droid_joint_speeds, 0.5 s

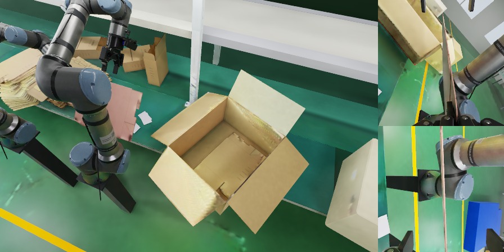R joints -74 -100 -70 -147 101 100, 347 -264 406, -74 -1 -67, -67 -2 74, 87. L joints -90 -80 -111 -124 27 87, 288 -95 357, -33 -89 -32, -67 -1 74, 3. Camera -237 -911 1115, 52 22 -83, 38 -92 0

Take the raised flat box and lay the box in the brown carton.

[0.00, 0.00, 0.00, 0.00, 0.00, 0.00, 0.00, -0.02, -0.19, 0.37, -0.14, -0.02, -0.04, 1.00]
